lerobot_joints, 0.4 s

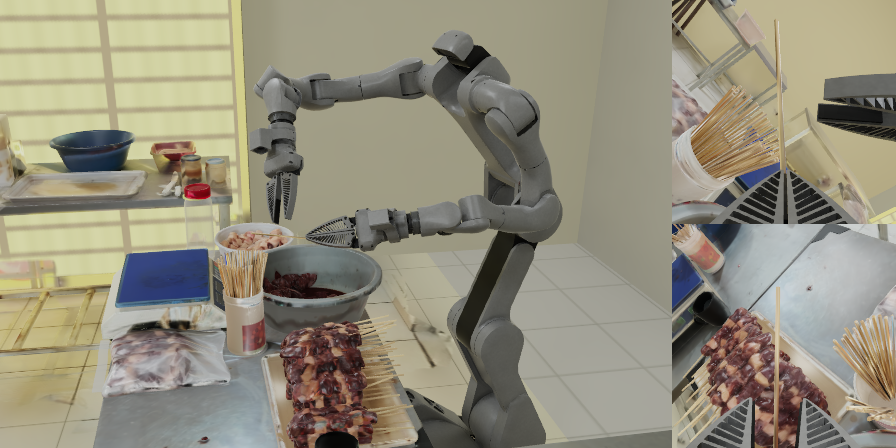R joints 29 -23 -68 -79 133 -59 -38, 563 168 353, 19 63 -75, 56 -70 -44, 32. L joints 84 -7 -21 -142 -63 48 -2, 491 175 291, 92 -35 -15, -9 -58 81, 0. Camera 968 1692 905, -32 -88 -34, -94 34 0
{"right_j1.pos": 28.8, "right_j2.pos": -23.2, "right_j3.pos": -68.2, "right_j4.pos": -78.6, "right_j5.pos": 133.1, "right_j6.pos": -59.2, "right_j7.pos": -37.9, "right_grip.pos": 26, "left_j1.pos": 83.9, "left_j2.pos": -7.1, "left_j3.pos": -21.3, "left_j4.pos": -142.2, "left_j5.pos": -63.5, "left_j6.pos": 48.3, "left_j7.pos": -2.3, "left_grip.pos": 0}

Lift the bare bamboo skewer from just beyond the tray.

{"right_j1.pos": 29.1, "right_j2.pos": -22.6, "right_j3.pos": -68.4, "right_j4.pos": -78.1, "right_j5.pos": 133.2, "right_j6.pos": -59.4, "right_j7.pos": -37.9, "right_grip.pos": 27, "left_j1.pos": 85.1, "left_j2.pos": -5.7, "left_j3.pos": -20.6, "left_j4.pos": -142.4, "left_j5.pos": -64.4, "left_j6.pos": 46.6, "left_j7.pos": -2.0, "left_grip.pos": 0}
